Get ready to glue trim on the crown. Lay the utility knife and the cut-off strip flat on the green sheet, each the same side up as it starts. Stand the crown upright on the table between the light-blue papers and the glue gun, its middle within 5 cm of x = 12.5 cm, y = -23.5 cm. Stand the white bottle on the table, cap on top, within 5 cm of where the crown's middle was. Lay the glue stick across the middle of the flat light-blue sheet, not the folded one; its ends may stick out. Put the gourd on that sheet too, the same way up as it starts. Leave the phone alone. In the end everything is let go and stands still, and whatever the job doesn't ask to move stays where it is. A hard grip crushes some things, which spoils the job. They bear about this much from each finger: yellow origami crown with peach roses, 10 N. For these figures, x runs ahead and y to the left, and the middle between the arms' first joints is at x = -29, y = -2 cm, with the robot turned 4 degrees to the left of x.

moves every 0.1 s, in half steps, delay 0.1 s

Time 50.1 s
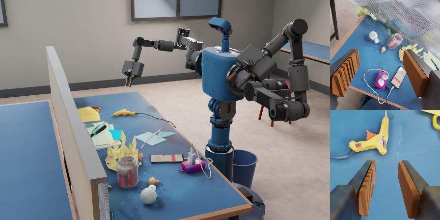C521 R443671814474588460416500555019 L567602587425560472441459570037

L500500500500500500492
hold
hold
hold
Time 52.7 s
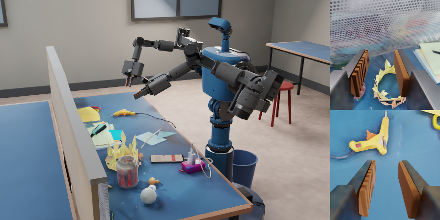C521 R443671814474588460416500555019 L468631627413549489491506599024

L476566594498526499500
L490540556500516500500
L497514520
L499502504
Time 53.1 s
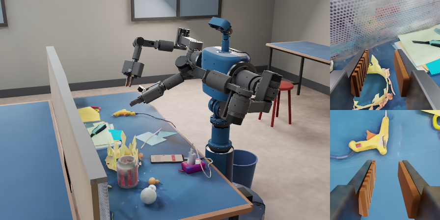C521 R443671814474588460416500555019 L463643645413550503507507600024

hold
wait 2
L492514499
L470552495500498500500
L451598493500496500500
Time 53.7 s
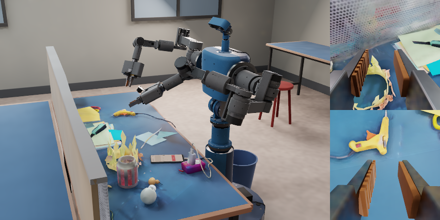C521 R443671814474588460416500555019 L461645644413549502507507600024

L449630499
L459644506
L476630513
L491588512499502497500
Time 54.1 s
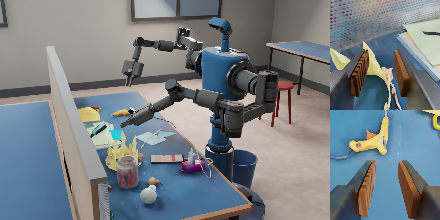C521 R443671814474588460416500555019 L451672644413549501505507600024

L498536506
L499506502
hold
hold
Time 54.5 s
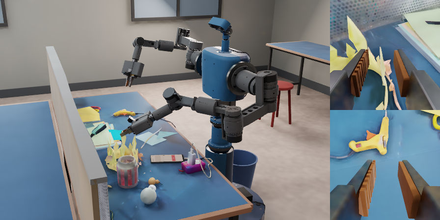C521 R443671814474588460416500555019 L451680645413550502506507600024

hold
L500500500500500500482
L500500500500500500482
hold
hold
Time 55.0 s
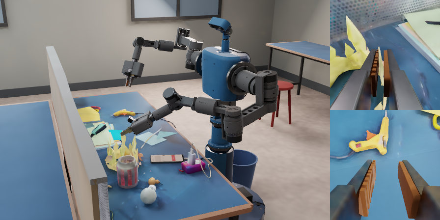C521 R443671814474588460416500555019 L451680645413550502506507600004

hold
hold
hold
hold
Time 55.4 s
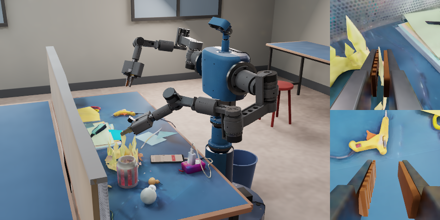C521 R443671814474588460416500555019 L451680645413550502506507600004

hold
hold
L500476500
L500452500
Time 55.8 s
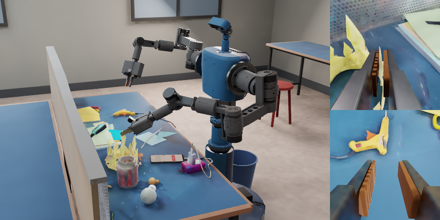C521 R443671814474588460416500555019 L451679645413550502506507600004

L500444500
L500444500
L501468498
L501494498
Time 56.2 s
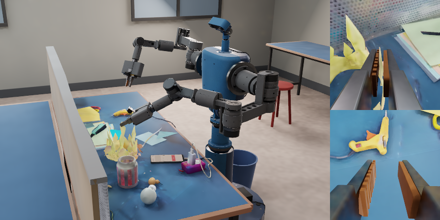C521 R443671814474588460416500555019 L451668645413549502506507600004

hold
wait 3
L498500516500504500500
L496504558499512497500
L496508611499524497500
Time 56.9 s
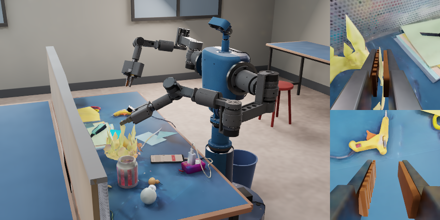C521 R443671814474588460416500555019 L450668648413550503508508599004

L501508660499534496500
L512506696499540496500
L527504723501546498500
L548500737501548498500
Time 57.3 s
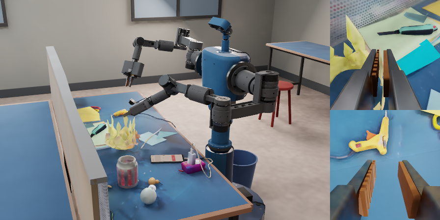C521 R443671814474588460416500555019 L452670684419552526535508593004

L566494739503548499500
L578490724504544501500
L585486704504540501500
L580486666503534503500
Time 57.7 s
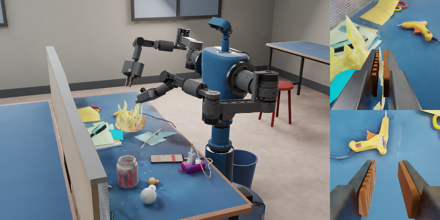C521 R443671814474588460416500555019 L466668733432552552564508576004

L568488623504524501500
L540492570502514501500
L516496527
L503500503
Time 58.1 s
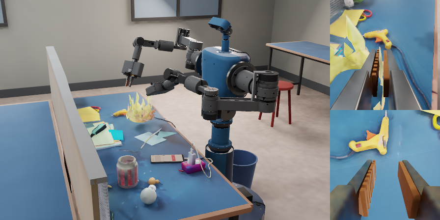C521 R443671814474588460416500555019 L478666755441550563576508565004

hold
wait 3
L498516499
L496554499
L500582500
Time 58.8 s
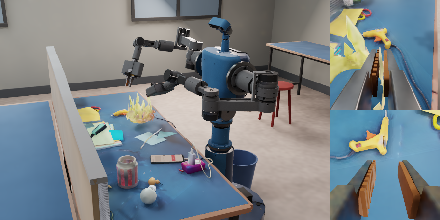C521 R443671814474588460416500555019 L478669755441550563576507565004

L504568501
L504530501
L502506501
hold
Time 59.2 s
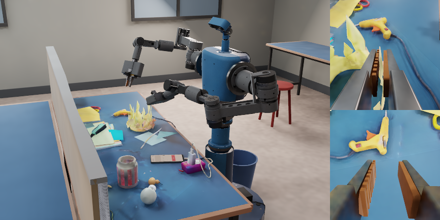C521 R443671814474588460416500555019 L478680755441550564576507565004

hold
hold
L499500502500500500540
L499500502500500500540
L499500502500500500528
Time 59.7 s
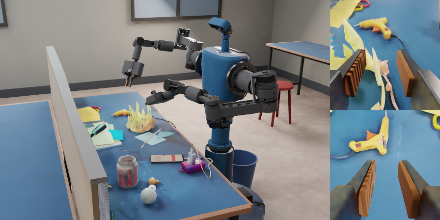C521 R443671814474588460416500555019 L478680755441550564576507565036

L499500502500500500514
hold
hold
hold
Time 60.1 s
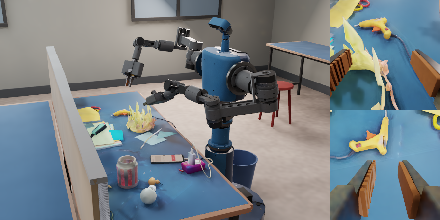C521 R443671814474588460416500555019 L478680755441550564576507565057

hold
L500466500
L500432500
L500420500
L498420499
L498454499
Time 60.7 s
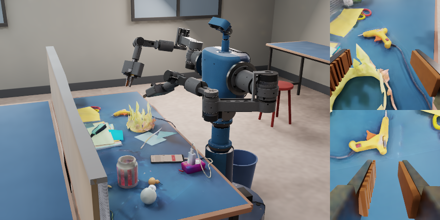C521 R443671814474588460416500555019 L478666755441550563576507565057

L500490500
hold
hold
L493502489501496498500
L475508457500488494500
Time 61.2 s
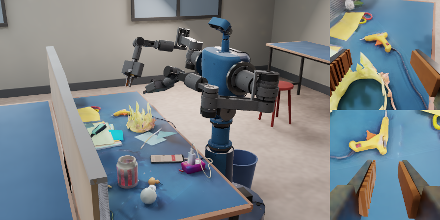C521 R443671814474588460416500555019 L477663755440550563575507566057

L450516409498476489500
L432522365496462482500
L424522323497450478500
L425520285500440477500
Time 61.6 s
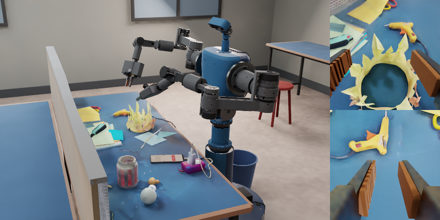C521 R443671814474588460416500555019 L466667732434558548559499581057

L435516253503432475500
L454510230504424476500
L476502215506416479500
L504494210506412483500
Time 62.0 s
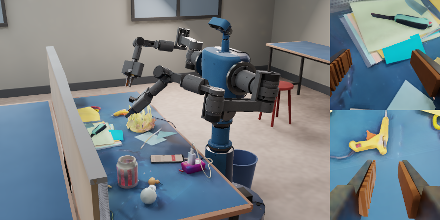C521 R443671814474588460416500555019 L454670677430570512506490599057

L535488211509410486500
L563484229510412491500
L584482252511414493500
L599480281510418497500
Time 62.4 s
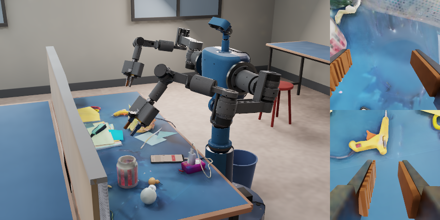C521 R443671814474588460416500555019 L463668617443577472441485579057

L605482311507424498500
L602484350506436500500
L591488384506448502500
L569492421504462501500
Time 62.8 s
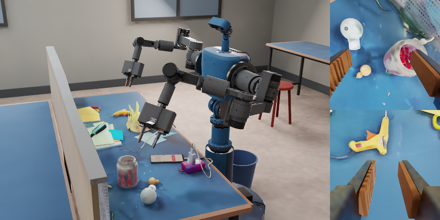C521 R443671814474588460416500555019 L485664579464580452409481537057

L540494455502478501500
L514498484500492500500
hold
hold
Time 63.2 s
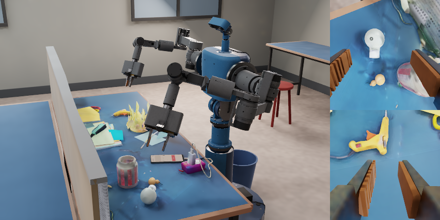C521 R443671814474588460416500555019 L492663570471580448405481523057

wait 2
L491524495
L478584479501498503500
L474650465
L484684462
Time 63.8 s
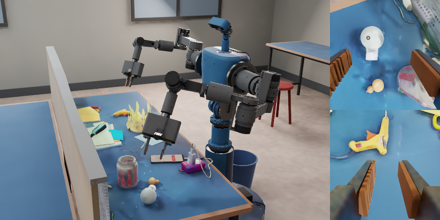C521 R443671814474588460416500555019 L489675567470580448405479522057

L500674472499502497500
L508620484
L506548496
L502508501
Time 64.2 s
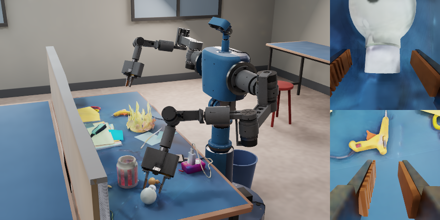C521 R443671814474588460416500555019 L489706562471580448405480523057

hold
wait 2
L500500500500500500492
L500500500500500500492
L498500499500500500484
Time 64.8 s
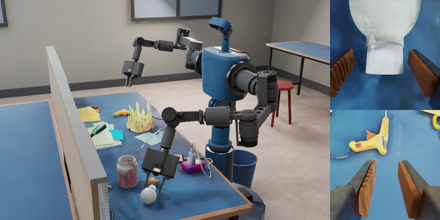C521 R443671814474588460416500555019 L489706562471580448405480523051

L500500500500500500484
L500500500500500500484
L501500498500500500484
L500500500500500500484
